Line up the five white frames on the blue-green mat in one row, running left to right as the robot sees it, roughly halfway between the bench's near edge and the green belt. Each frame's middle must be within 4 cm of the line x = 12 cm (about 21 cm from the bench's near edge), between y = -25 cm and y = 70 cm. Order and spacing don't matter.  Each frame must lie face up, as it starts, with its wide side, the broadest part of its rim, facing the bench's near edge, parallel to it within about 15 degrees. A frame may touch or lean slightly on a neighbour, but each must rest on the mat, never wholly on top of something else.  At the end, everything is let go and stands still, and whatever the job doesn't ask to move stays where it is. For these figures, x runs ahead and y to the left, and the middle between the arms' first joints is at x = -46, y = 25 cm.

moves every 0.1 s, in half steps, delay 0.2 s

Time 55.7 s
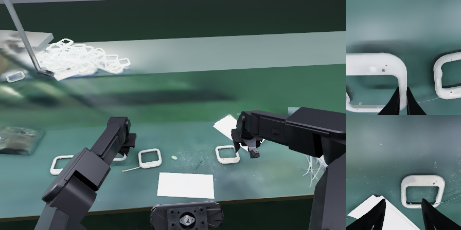C544 R567697401500600500400500493049e598605345 L449707404500600499600500495008e423647331

L485494481500564498492e456466495
L483496481500566498492e460460499
L473496484502568506492
L481498487500566502492
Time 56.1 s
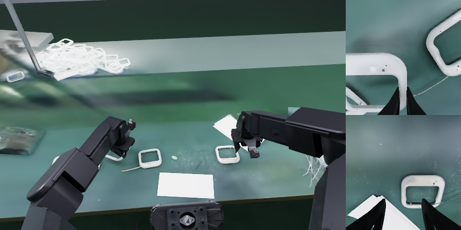C544 R567697401500600500400500493049e598605345 L447706401502600498588498453008e416643330

L483502487498564500492
L471504490498560502492
L458506493500558504492
L462506493498560504492
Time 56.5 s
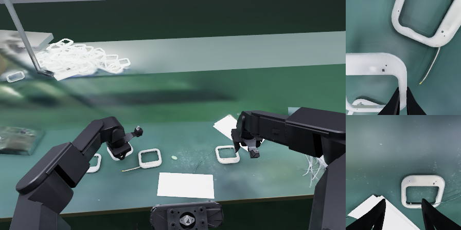C544 R567697401500600500400500493049e598605345 L446704398502600500551499414008e413636332

L468506496498552504492e520454525
L478502500498542504492
L486500501498538504492
L500502502496532500492
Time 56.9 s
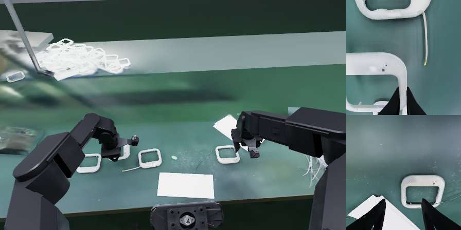C544 R567697401500600500400500493049e598605345 L439705397501600501511500401008e414628335

L504502502498530500492
L504500504500530502492
L500500502500532502491
L510498501500536500492
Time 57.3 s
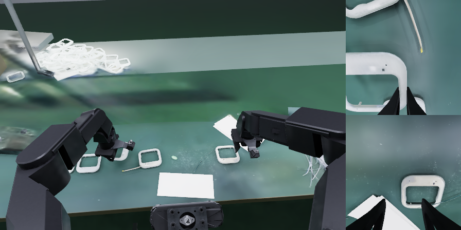C544 R567697401500600500400500493049e598605345 L436705397501600500488500401008e417621339

L510498503500542502492
L506500502500546502492e527462516
L502502504500554502492
L496500506498566504491
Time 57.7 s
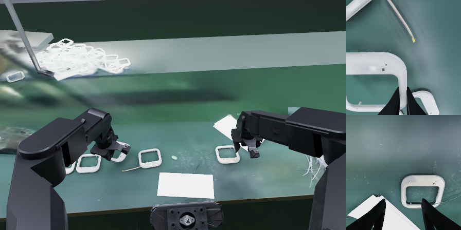C544 R567697401500600500400500493049e598605345 L434705398502600500464501407008e419615341

L498502504498570504491
L496504506500572504491
L498506506498572502491
L487506507498570502491e488512495
